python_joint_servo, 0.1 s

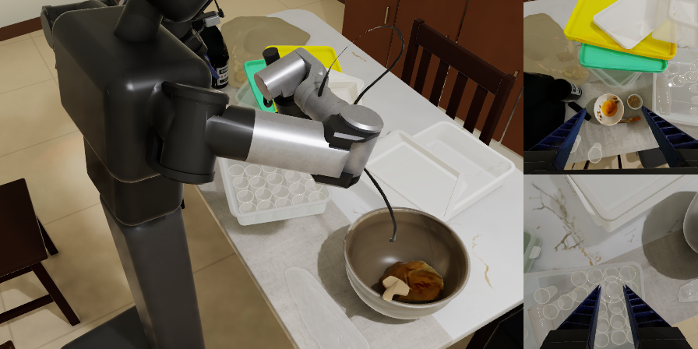R joints -71 -50 64 -120 -59 98 23, 352 -140 120, 30 -16 -94, -49 -87 0, 40. L joints -3 37 26 -138 54 101 87, 344 315 176, 54 -17 -82, -27 -96 1, 103. Camera -289 -807 978, 42 58 -70, 81 -59 -1
right.servo_j([-1.247, -0.867, 1.113, -2.100, -1.038, 1.708, 0.408])
right.gripper.move(0.040)
left.servo_j([-0.057, 0.654, 0.459, -2.407, 0.939, 1.771, 1.521])
left.gripper.move(0.103)

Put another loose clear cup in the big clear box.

right.servo_j([-1.301, -0.746, 1.127, -1.988, -1.036, 1.732, 0.420])
right.gripper.move(0.038)
